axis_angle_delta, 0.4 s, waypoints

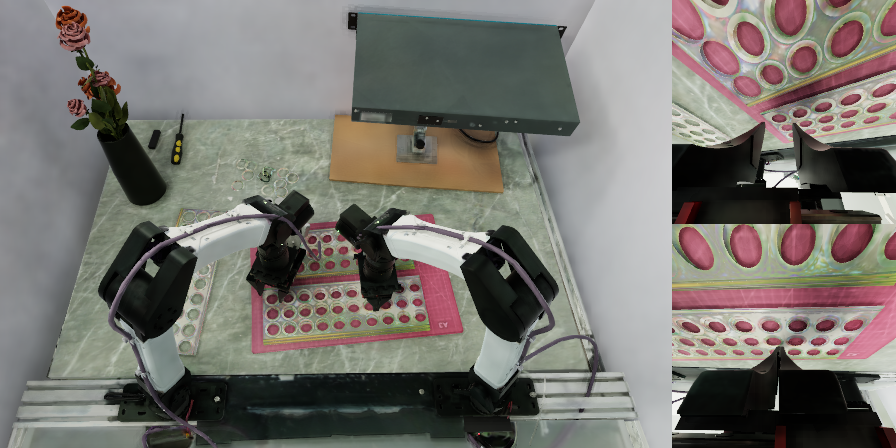R 192 -100 27, 0 0 -100, 8 -100 0, 0. L 218 122 32, 1 0 -100, -35 -94 0, 43. Camera -170 6 949, 52 -2 -85, -2 -100 1

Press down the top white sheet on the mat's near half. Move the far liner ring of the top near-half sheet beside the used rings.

right position: -0.6 -0.6 -1.1; rotation: -0.69 0.72 0.12 1.3
left position: 0.1 0.0 -1.8; rotation: 0.55 0.83 -0.04 1.4; gripper: 4.4
